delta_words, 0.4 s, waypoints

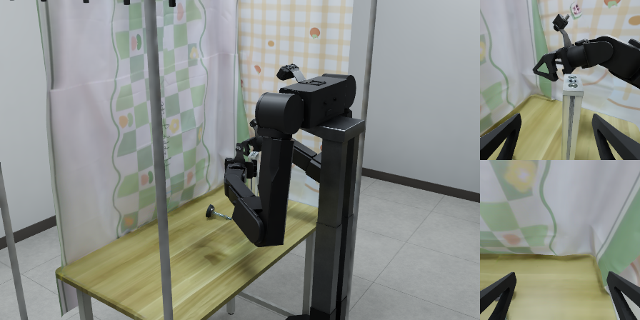R 21 691 2068, -75 36 55, 59 -2 81, 99. L 14 675 1826, 18 2 98, 98 1 -18, 77. Camera 979, 0 34 94, 100 0 0

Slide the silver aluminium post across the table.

R right 1 down 1 away 2 close 1 L right 21 down 4 away 14 tipaway 1 cw 5 tipright 1 close 1
